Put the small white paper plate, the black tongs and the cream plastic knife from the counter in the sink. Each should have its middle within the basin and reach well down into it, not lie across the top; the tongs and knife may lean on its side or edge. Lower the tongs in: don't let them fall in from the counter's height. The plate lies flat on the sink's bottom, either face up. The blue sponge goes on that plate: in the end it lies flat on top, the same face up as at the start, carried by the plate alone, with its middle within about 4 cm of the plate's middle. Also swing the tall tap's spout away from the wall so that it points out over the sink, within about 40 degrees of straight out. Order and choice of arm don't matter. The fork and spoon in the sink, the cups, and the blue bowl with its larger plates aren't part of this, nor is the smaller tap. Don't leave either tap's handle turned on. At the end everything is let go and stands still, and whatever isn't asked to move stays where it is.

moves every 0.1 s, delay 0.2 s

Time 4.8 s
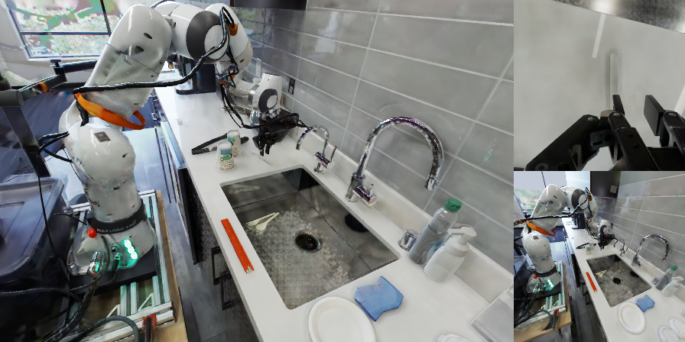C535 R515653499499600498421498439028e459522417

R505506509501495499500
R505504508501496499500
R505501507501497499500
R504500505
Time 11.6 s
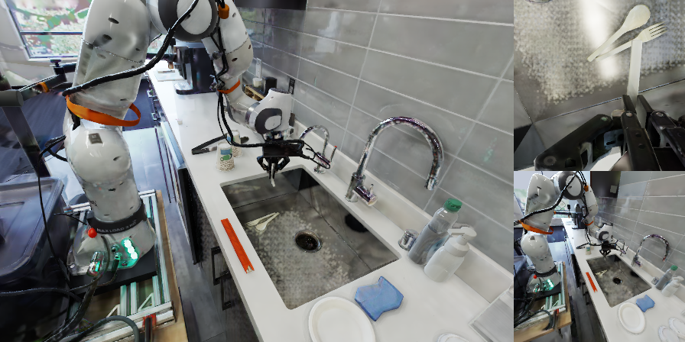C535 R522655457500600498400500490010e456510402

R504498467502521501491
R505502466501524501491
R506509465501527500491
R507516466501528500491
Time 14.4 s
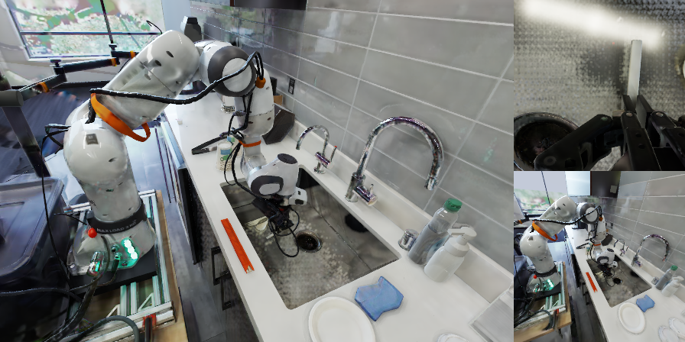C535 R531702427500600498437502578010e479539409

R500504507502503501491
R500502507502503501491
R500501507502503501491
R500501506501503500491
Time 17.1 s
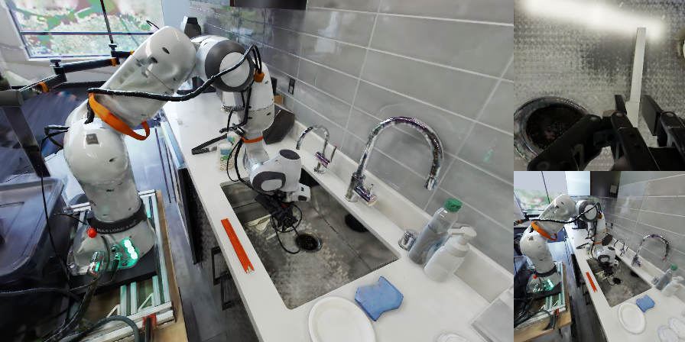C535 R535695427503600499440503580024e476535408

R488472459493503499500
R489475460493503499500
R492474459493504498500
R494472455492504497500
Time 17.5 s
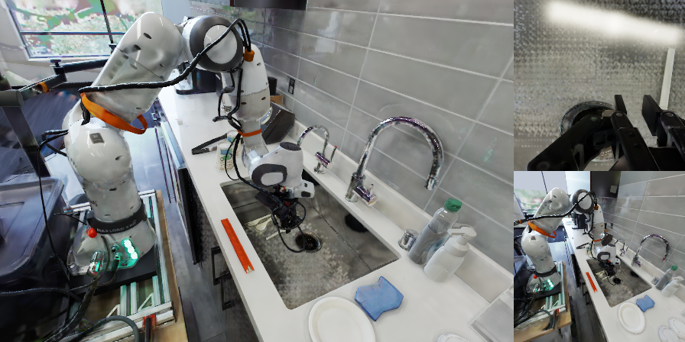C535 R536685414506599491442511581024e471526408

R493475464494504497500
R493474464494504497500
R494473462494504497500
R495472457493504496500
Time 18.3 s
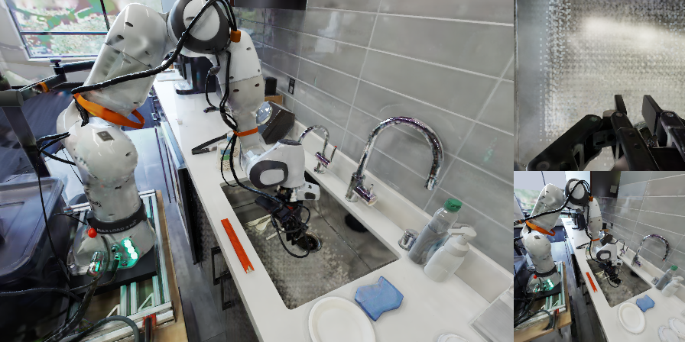C535 R538674391512597477447526581024e464520409

R495477467495503497500
R495477467495503496500
R495476465495503496500
R495475460494504495500
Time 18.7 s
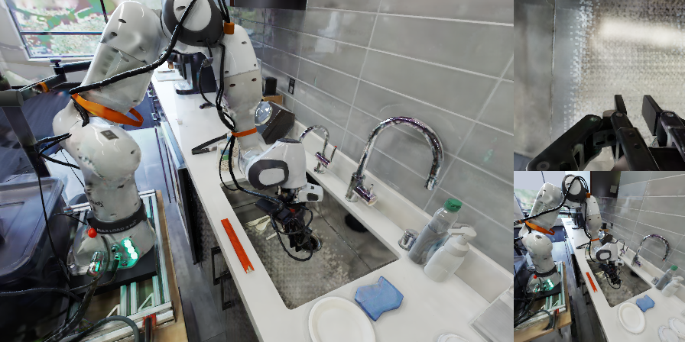C535 R539668379515594470450533580024e461518410

R495479468496503496500
R495479467496503496500
R497480465495504496500
R498478460494504496500
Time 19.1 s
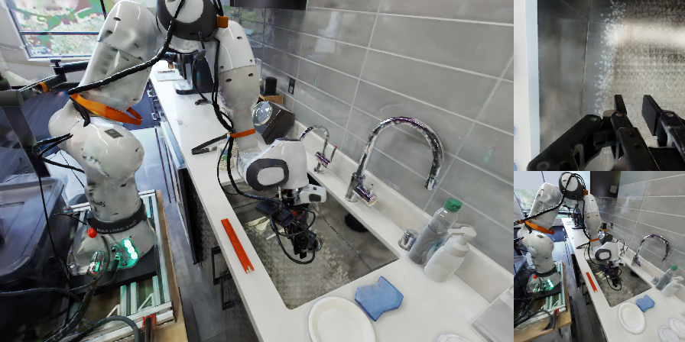C535 R540662368518592464454540579024e459517411

R498483467495503496500
R500486465495503496500
R503489461494503496500
R506490456493503496500
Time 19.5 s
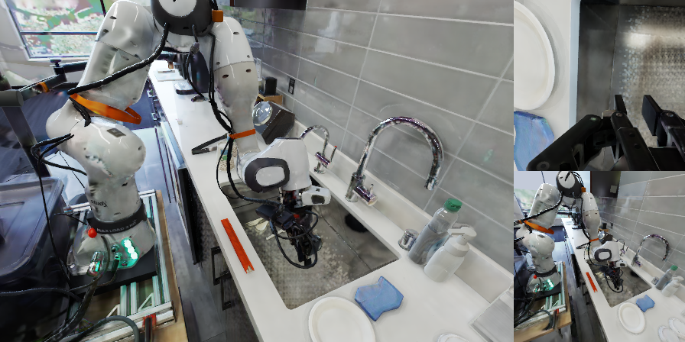C535 R541656358520589459458546578024e458516411

R505493462494502496500
R507497465495502497500
R508501469495502498500
R510502472496502498500
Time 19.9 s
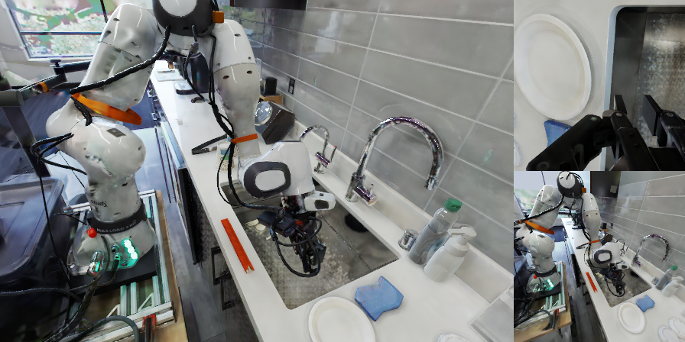C535 R543653348522586454461551577024e459518411

R511502475496501498500
R511502479497501498500
R509502483498501498500
R508503485
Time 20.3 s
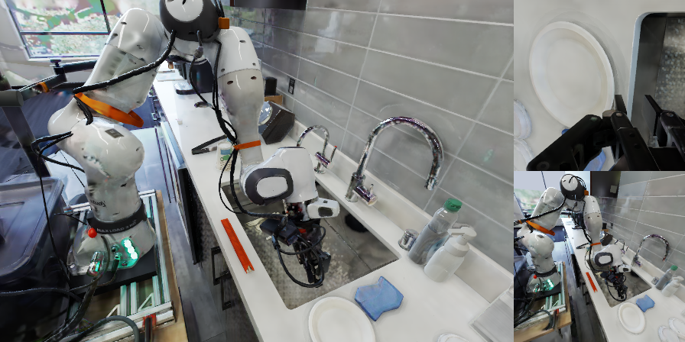C535 R545653340523584450463555575024e463521412

R507503487499500499500
R506504488499500499500
R506504489
R505504491499501499500
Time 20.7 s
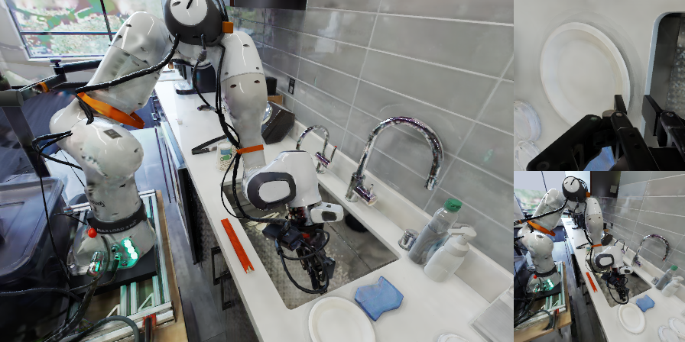C535 R547653336523582448464557574024e465522411

R504504494
R503503496
R502503497
R502503498
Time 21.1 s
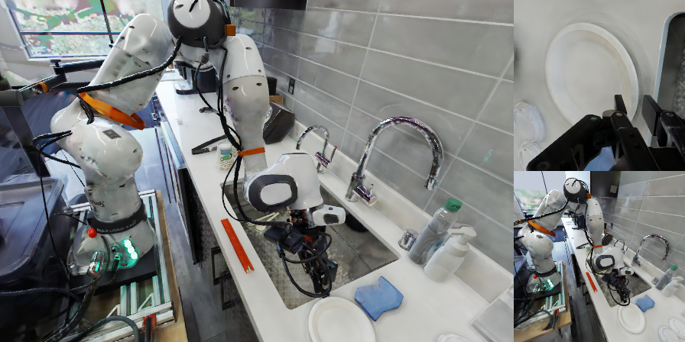C535 R548654334524582447465558574024e466524411

R502502498
R501502498
hold
hold
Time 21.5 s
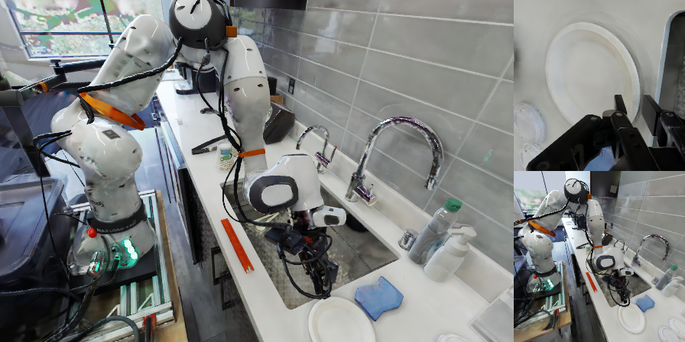C535 R548654334524582447465558574024e467524411

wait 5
R499503502
R498507502
R498510502
R498512501
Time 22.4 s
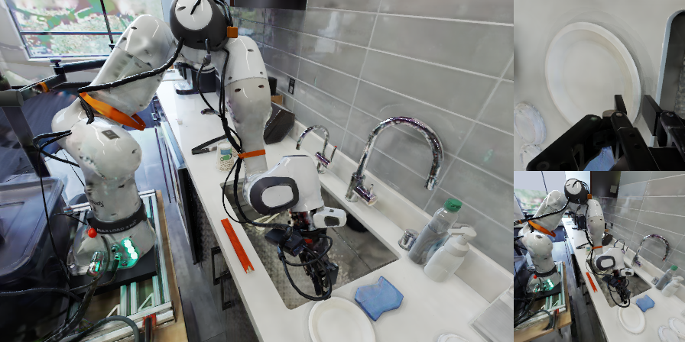C535 R548655334524582448466558574024e467525411

R499513498
R501513496
R502509496
R503508495
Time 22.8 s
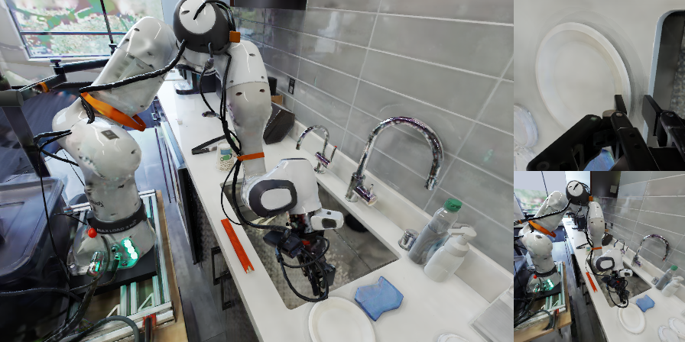C535 R548658335524582448465557574024e468526411

R503507494
R503506495
R504505493
R505506491
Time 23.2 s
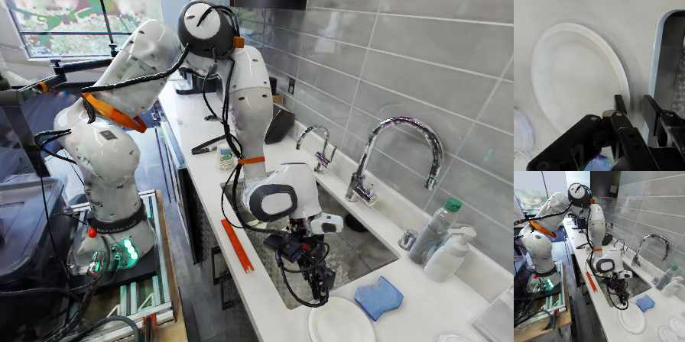C535 R548660334524582448465557574024e470528411

R505506489
R505506489500500500476
R505506489500500500476
R504505489499500500479e508506496
R503504489499500500489
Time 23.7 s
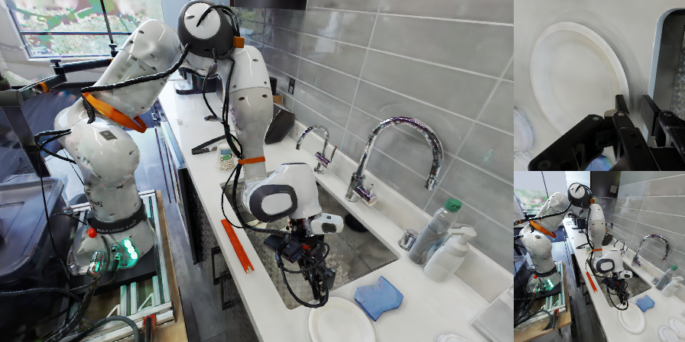C535 R548660334524582448465557574017e470528410

R502502493
R501501498
hold
hold
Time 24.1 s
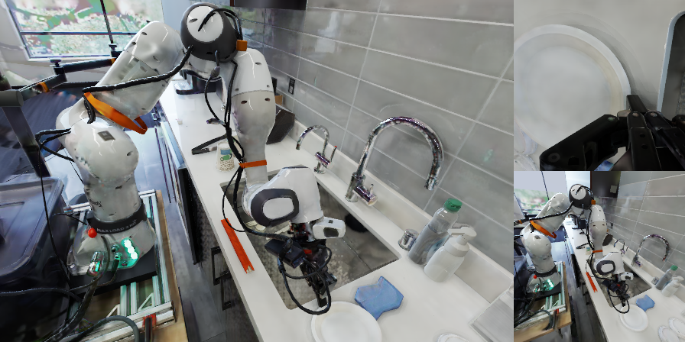C535 R549661331524582448465558574000e472529409

hold
hold
hold
hold
hold
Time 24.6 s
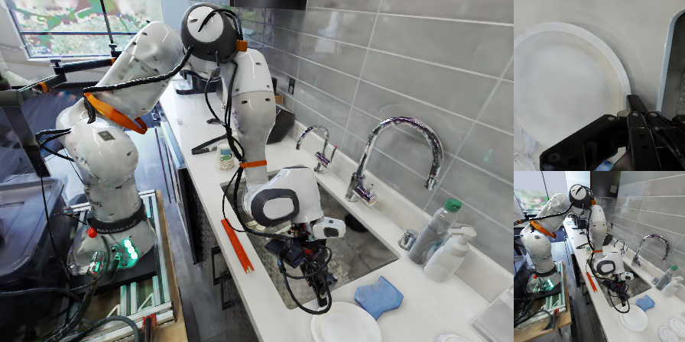C535 R549661332524582448465558574000e472529409

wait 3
R500495500
R500491500
R499487501
R499485501
R498486502500500500523
R496488503501500501523
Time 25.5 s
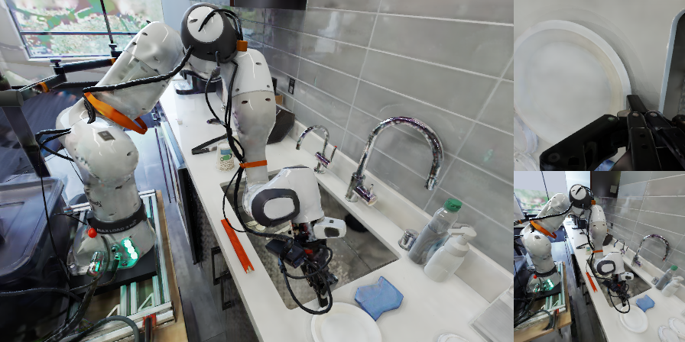C535 R550661331524581447465558574000e472529409

R495491503501500501520
R494492503501500501512
R494493502
R493493502
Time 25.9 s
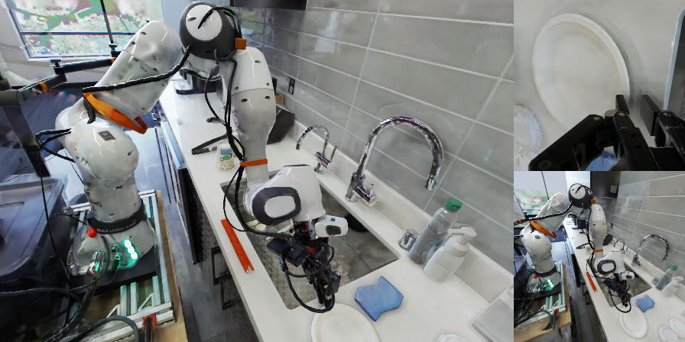C535 R551659331525581447466558574022e472529409

R493494502
R493495503
R494497502
R497499501
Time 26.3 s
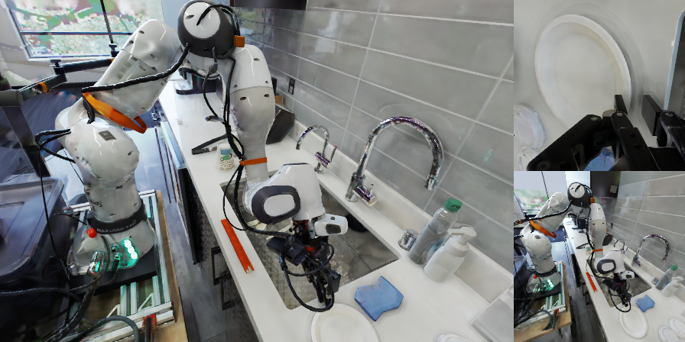C535 R550658331525581448466558574024e471528409

hold
hold
R501501498
R501501499
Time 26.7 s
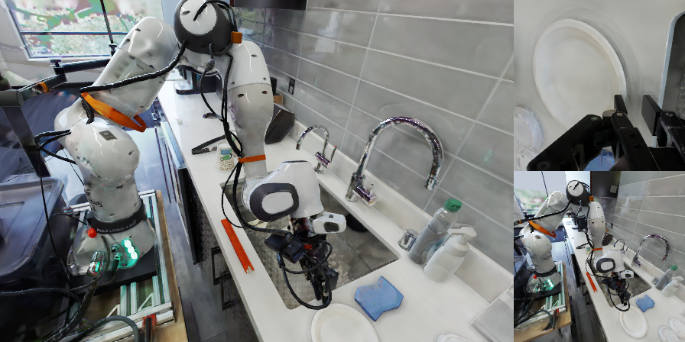C535 R549657332524582448466557574024e470526409

R501500499
R501500499
R501501499
R501501499
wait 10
R502500500
R502500500
R502500500
R502500500
hold
hold
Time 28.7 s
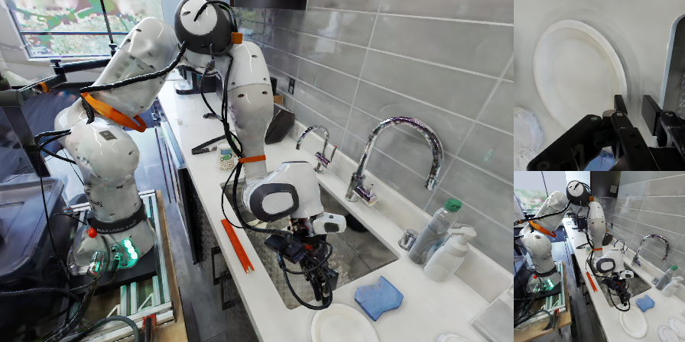C535 R549658332524582448465558574024e470526409

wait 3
R501503498
R501505496
R501508494
R502510494
R502508496
R503507496
R504506496
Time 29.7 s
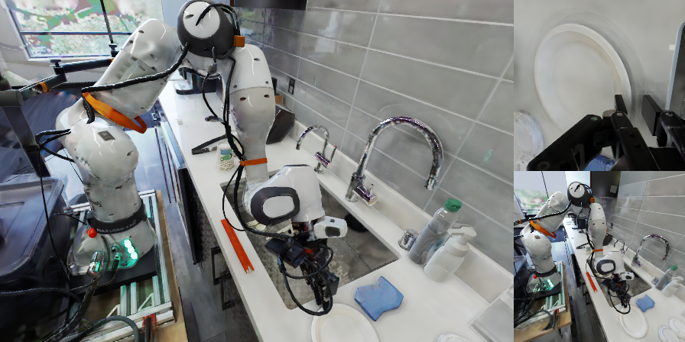C535 R549659329523582447466558574024e472528408

R504505497
R504506496
R504507496
R503507496
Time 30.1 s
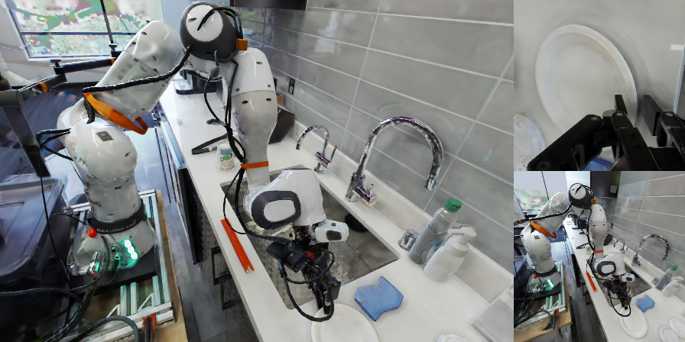C535 R549660328524582447466558574024e473529407

R502507498
R501507500
R500507502
R499507502
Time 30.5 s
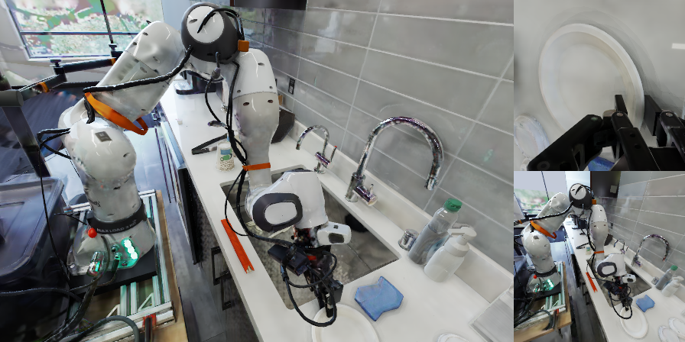C535 R551660326524582447467558574024e474529406

R499507502
R499507502
R499507502
R499507502
R499507502
R499507502500499501494
R499507502500499501494
R499507502500499501495
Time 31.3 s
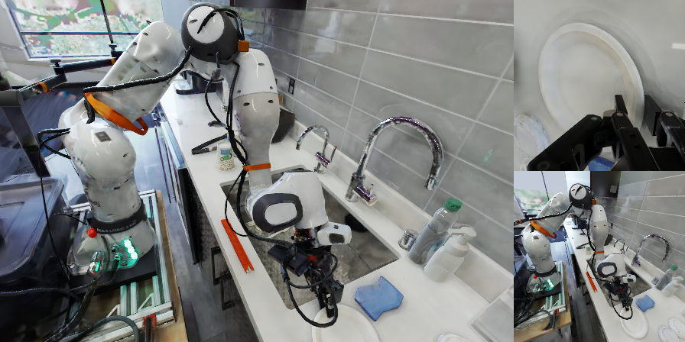C535 R551660326524582447466558574023e474529406

R499506501
R499506501
R499506501
R499506501
R499506501
R499506501
R499506501
R499506501
R499506501
R499506501
R499506501
R499506501
R499506501
R499506501
R499506501
R499506501
R499506501500499501484
R499506501500499501484
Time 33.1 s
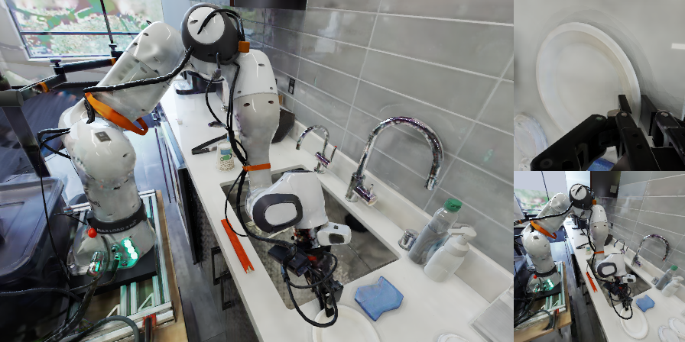C535 R551660326524582448466558574017e474529406

R499505501500499501486
R500503501500500501491
R500503501500500500491
R500503501500500500491
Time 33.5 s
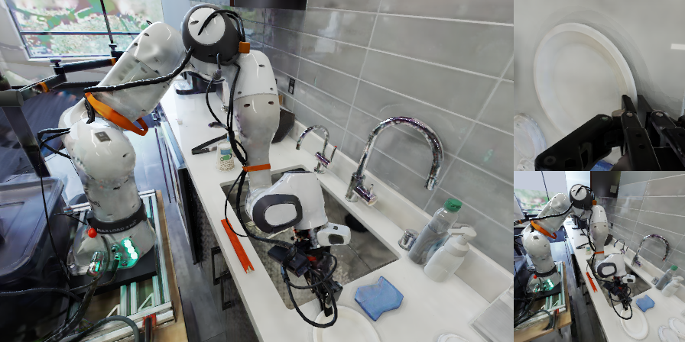C535 R551661326524582448466558574009e474529406

R500503501
R500503501
R500503501
R500503501
R500503501
R500503501
R500503501
R500503501
R500503501
R500503501
R500503501
R500503501
R498495505
R496487509
R489477523495500498491
R482468536491500497491
R480468547491501496492
R481473552491502496493
R485477549492503496493
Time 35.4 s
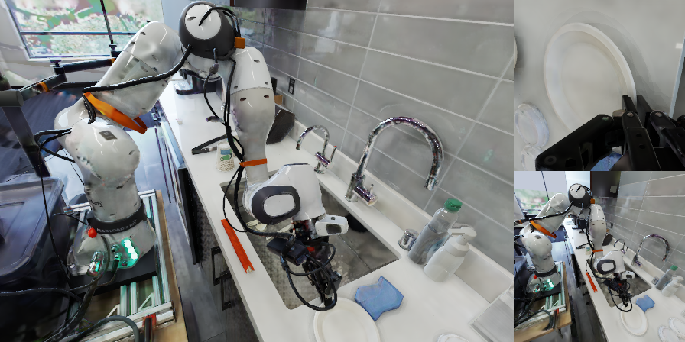C535 R550656332526579445465561571008e469529413

R489482529494503497493
R496486525496503497493
R501489525498504498493
R506490532499504498493
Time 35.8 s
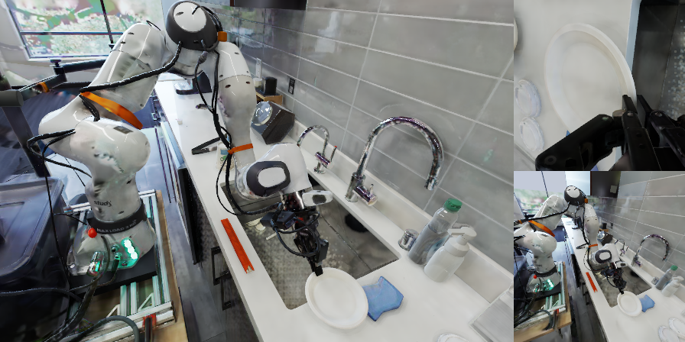C535 R547652348529575440465566566008e456531428

R507490528500504498493
R509490533499503498493
R509491535499503498493
R510491540499503498493
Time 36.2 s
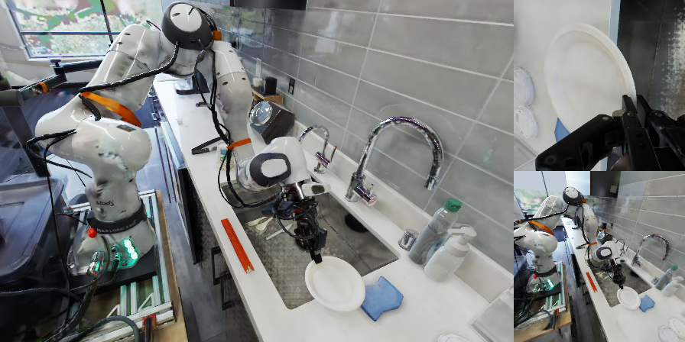C535 R549652357529574440466567566008e451532432

R508492532499504498493
R508492534499504499493
R509493536499504499493
R511493542500503498493
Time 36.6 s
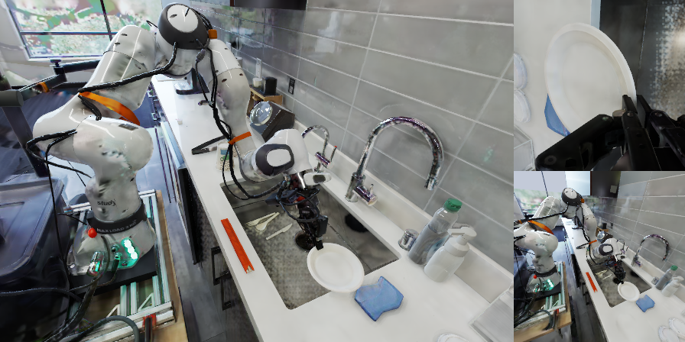C535 R552651368529574439466567566008e447533435

R508494534500503498493
R508497535500503498493
R508499536500504499493
R510500542500504499493
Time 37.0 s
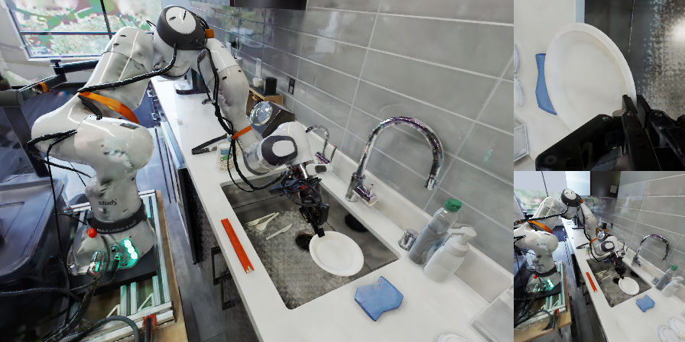C535 R555651379529574439466567566008e445534437

R508499533500503499493
R507508530499503498493
R506519526499503498493
R507528527499504498493
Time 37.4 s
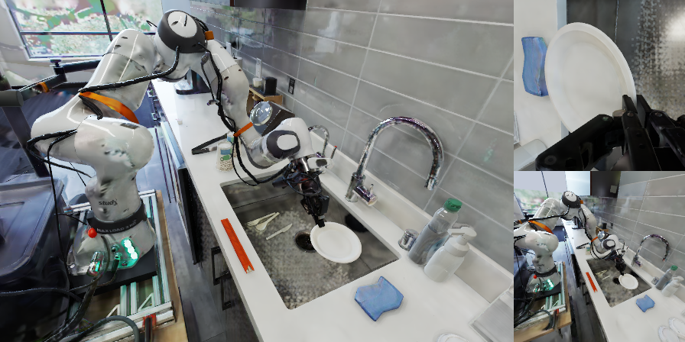C535 R558652390529574440466567566008e444537439

R507537519499504498493
R507541511499503498493
R506543503499503498493
R506531501499503498493
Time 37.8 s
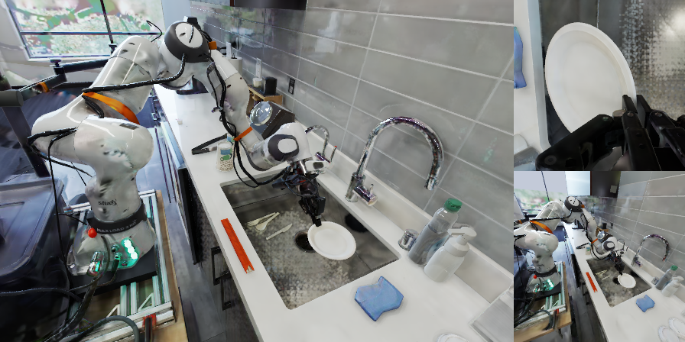C535 R559662398529574440466567566008e446544441

R507531501500502497493
R507532503501502497493e513524500
R507538504501502497493e514527499
R507528503501502497493
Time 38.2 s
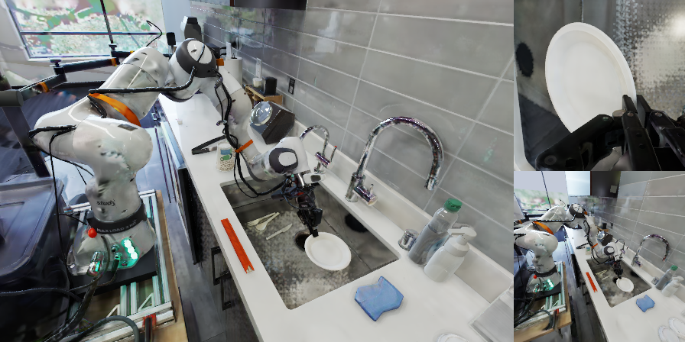C535 R558675398527574438466568565008e450553443

R508529502501501497493
R508528503500501497493
R507525504501501497493
R508523504501501496493
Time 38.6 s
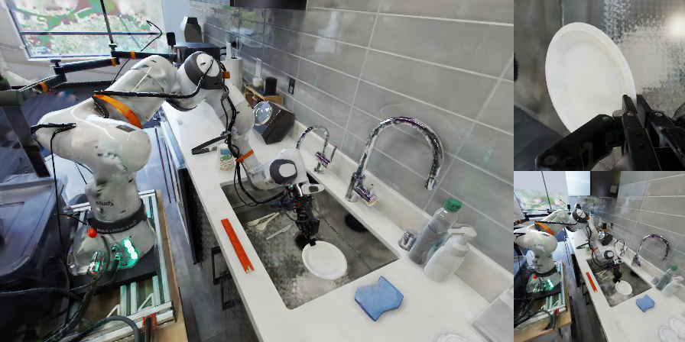C535 R558686398526574438466567566008e453561442

R508519503501501496493
R507515503501501496493
R507508504501501497493
R507505504501501497493
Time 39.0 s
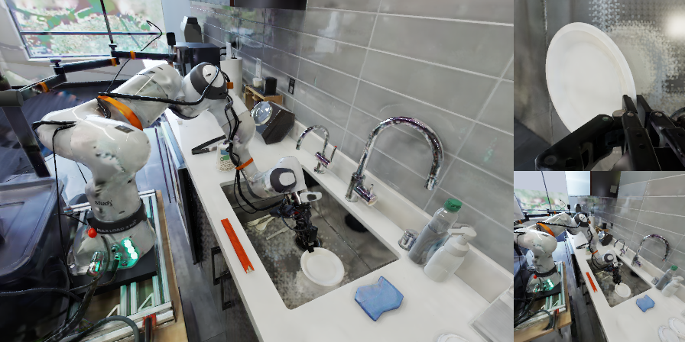C535 R558695398527574438466567566008e455567442

R507503505501501497493
R506503504501501497493
R505504504501501497493
R505504504501502497493
